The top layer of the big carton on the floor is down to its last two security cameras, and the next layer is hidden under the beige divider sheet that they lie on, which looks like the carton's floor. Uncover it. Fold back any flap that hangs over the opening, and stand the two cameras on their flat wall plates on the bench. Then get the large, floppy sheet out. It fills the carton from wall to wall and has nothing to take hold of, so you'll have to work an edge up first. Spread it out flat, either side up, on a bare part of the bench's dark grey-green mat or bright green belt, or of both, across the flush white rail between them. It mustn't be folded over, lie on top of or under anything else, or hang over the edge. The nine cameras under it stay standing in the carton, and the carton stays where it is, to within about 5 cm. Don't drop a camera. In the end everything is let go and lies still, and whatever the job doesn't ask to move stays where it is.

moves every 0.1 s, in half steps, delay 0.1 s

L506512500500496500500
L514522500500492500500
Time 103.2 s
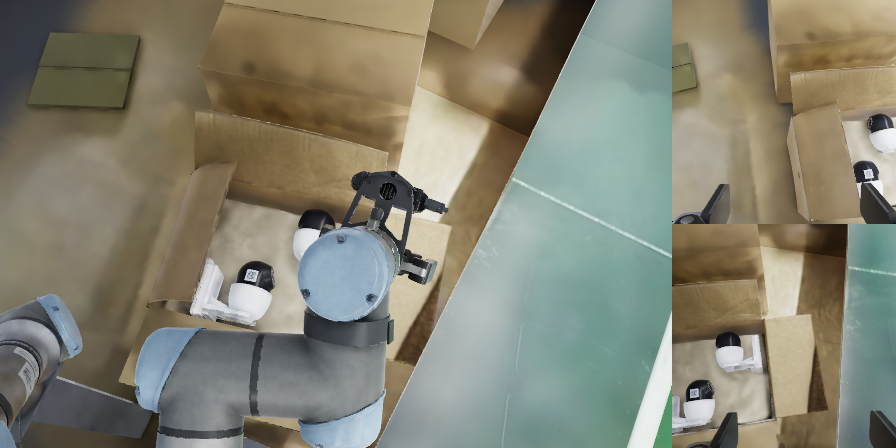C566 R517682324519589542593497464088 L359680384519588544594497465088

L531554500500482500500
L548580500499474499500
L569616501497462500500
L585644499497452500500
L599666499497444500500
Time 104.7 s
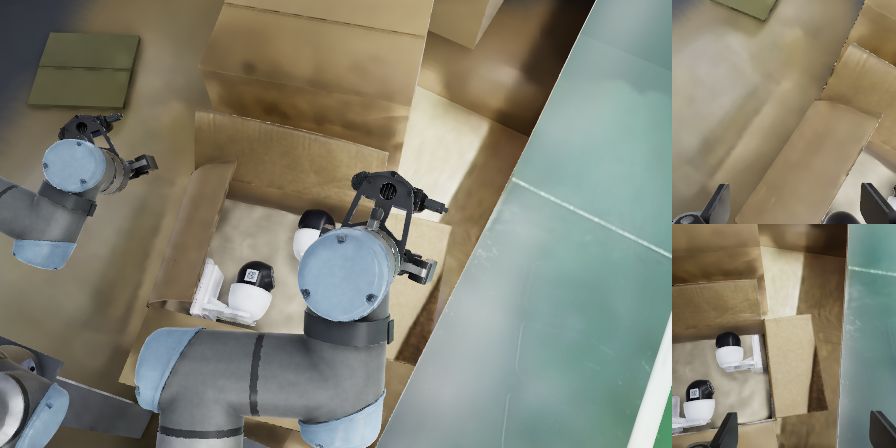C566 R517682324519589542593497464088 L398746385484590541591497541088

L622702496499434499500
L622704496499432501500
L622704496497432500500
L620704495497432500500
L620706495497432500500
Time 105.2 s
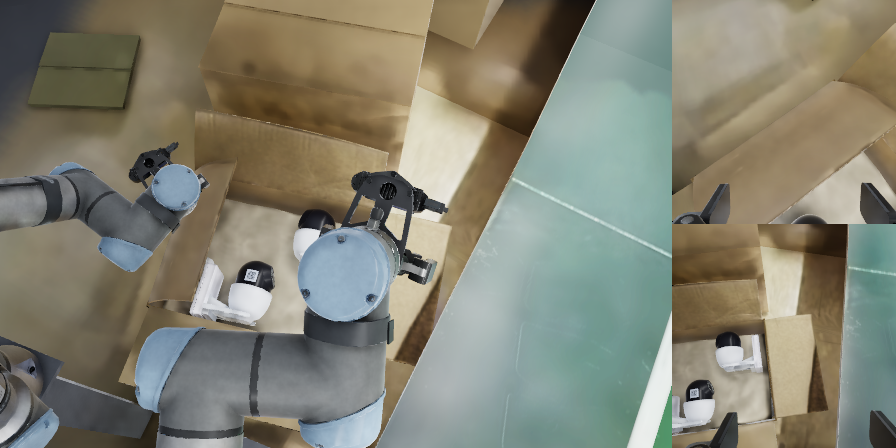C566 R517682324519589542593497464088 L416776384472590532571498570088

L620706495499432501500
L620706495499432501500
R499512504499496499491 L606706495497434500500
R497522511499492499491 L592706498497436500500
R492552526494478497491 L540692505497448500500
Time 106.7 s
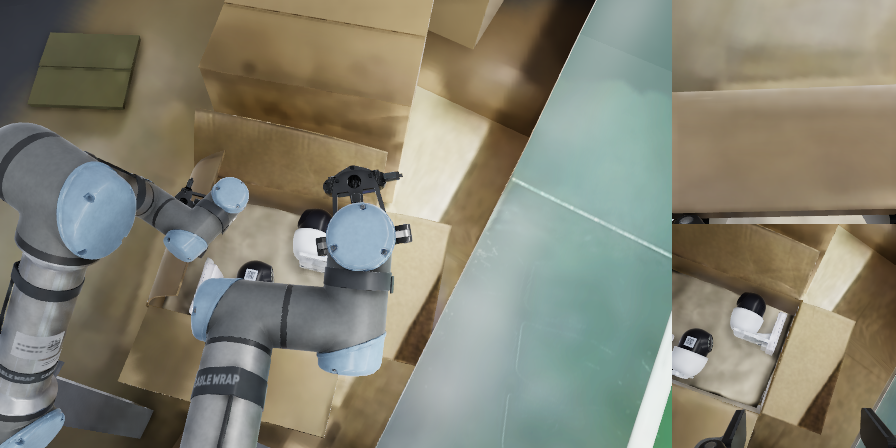C566 R512717342505593535598489515078 L412828391459591510523500597088

R479662572483434492500 L343430537
R479662572483434492500 L335450540
R479662572482434490500 L332468540
R478662574482434490500 L329492540
R478662574482434490500 L329512540
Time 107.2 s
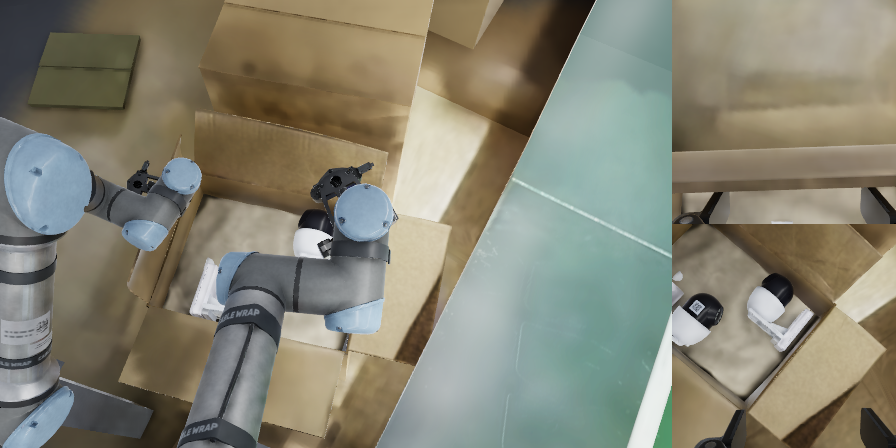C566 R509741353499596527587487548078 L389819397459591510523500597088

R478660574483436492500 L338534537
R478660577483436492500 L346552534
R477660575483436492500 L376552527
R478662577483436492500 L403548519
R478662574483434492500 L443534506500492500475
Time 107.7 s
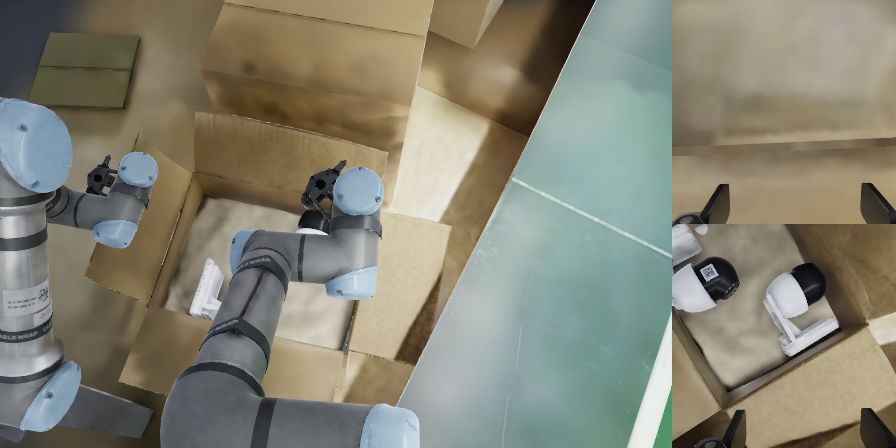C566 R506765364497598517566489575078 L366823402459591510523500597088

R479662575483434492500 L477522495500486497475
R479662572484436490500 L517514477504470493475
R479662572484438490500 L548510463507454487490
R482664567486442492500 L577508447511434483485
R482666561486446492500 L600506435514420480500
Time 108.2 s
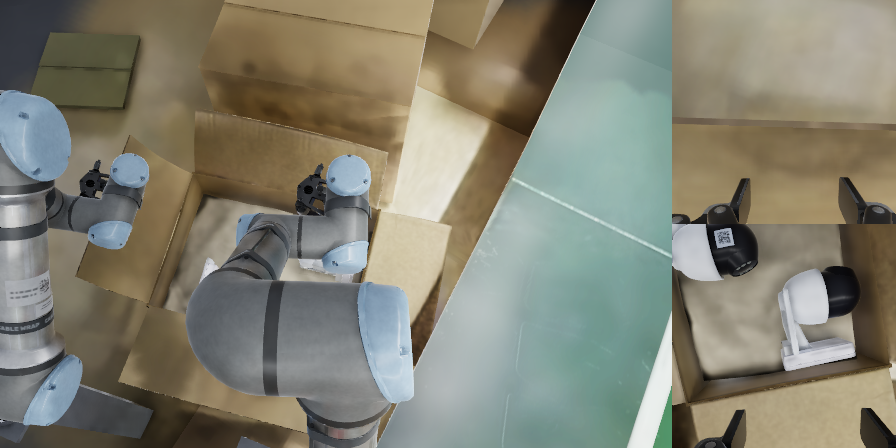C566 R503789375497600507537494593078 L363827401461592507513498599063

R486666551487454493500 L615506425515408476500
R488666544489462494500 L625506418517400474500
R492664534491470494500 L631506413515394473500
R493664527493476496500 L635506408515392473500
R495660517494482497500 L639506407517390472500
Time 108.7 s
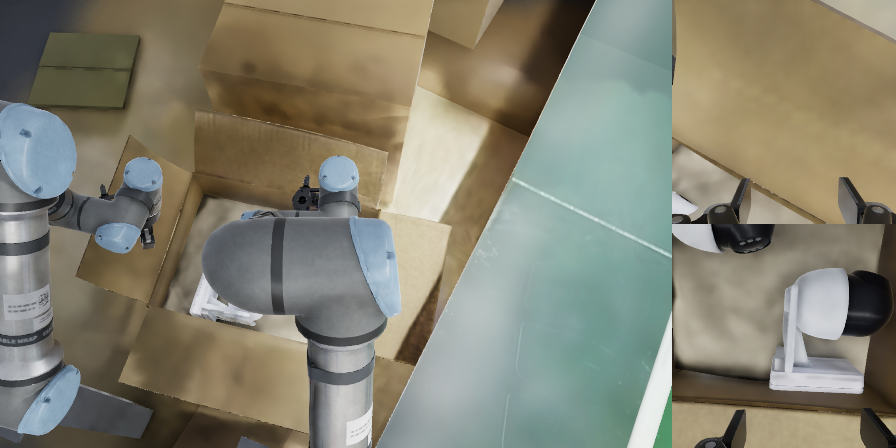C566 R501811382500600501516499599078 L378828391470595499471492595063

R496656513496488499500 L639506407517390472500
R497630506499492499500 L639506407517390472500
R499606504 L636504410517390472500
R499572501 L627504417514400474500
R500544500 L617502424514408477500
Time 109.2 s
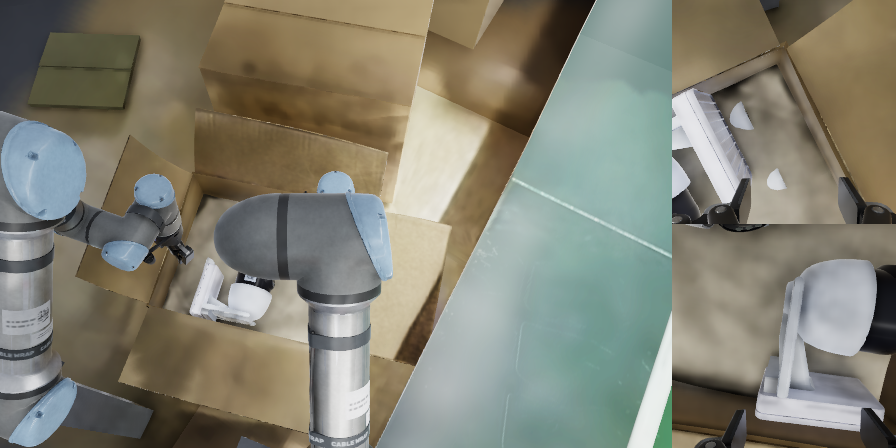C566 R501835385501600499508501600078 L400829376488599496419493559063

R500524500 L593502440510428482500
R500512500 L572504453508444486500
R500506500 L546504467504464490500
R500504500 L528502480503478494500
L515502487501488496500
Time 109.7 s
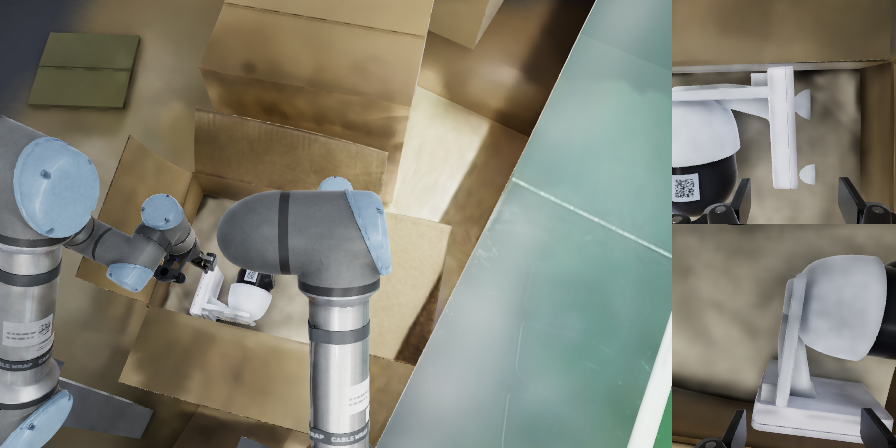C566 R501839385501600499508501600078 L413829368498600499403499526063

L507502493501494499500
L504502496
hold
hold
hold
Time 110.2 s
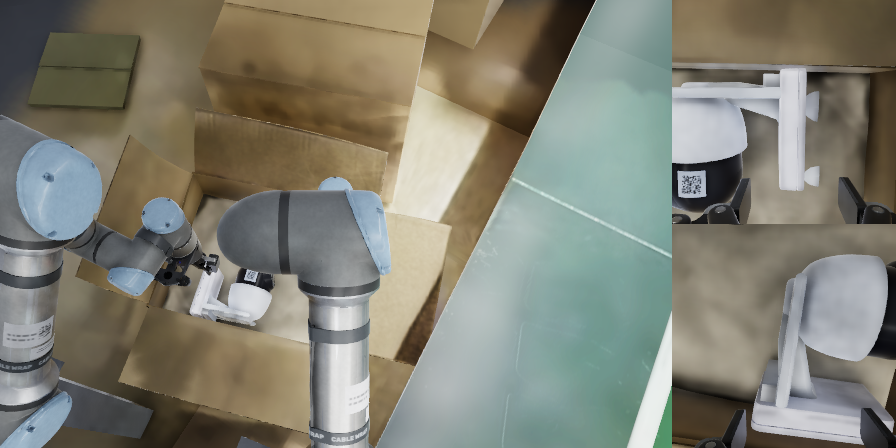C566 R501839385501600499508501600078 L415829367499600499402500522063

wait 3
R500510500 L497512500
R497522500 L497526500499500499500
R497556500500500503500 L496560499499500496500
R497586497 L494590500499500493500
R497608497500500506500 L497610500500500492500
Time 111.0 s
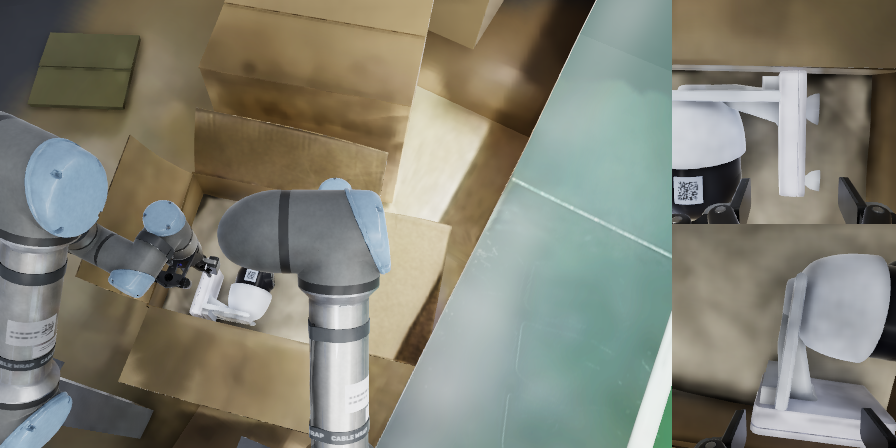C566 R501841385501600499508501600078 L414833366500600499402500522063

R499620496 L497622500500500492500
R499620496 L499624499
R500620497 L501624499
R500604497 L501608499
R500590497 L503592500
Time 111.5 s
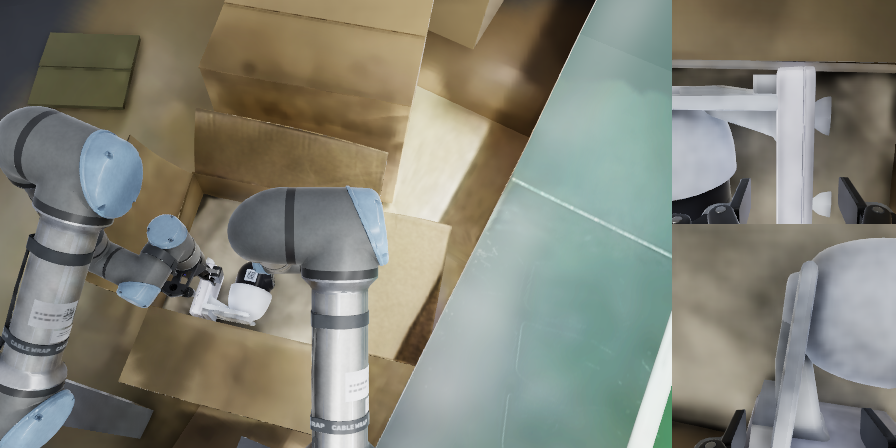C566 R500858384499600499508501600078 L414850366503600499403503522063

R500572497 L503574500
R500560497 L503560500
R500542497500500500460 L501540501500500500460
R501528499500500500460 L501526501500500500460
R501516499500500500460 L501514501500500500460
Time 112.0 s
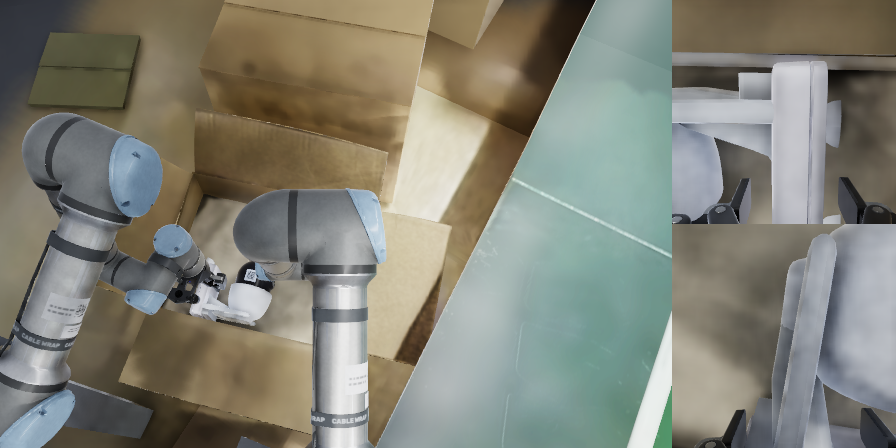C566 R500868384499600499508501600078 L414861366503600499403504522063

R500510500 L501506501
R501506499500500500460 L501504501500500500460
R501506499500500500460 L501502501500500500464
R500502494500500500460 L504500501500500500476
R499502496500500500460 L501500501500500500476
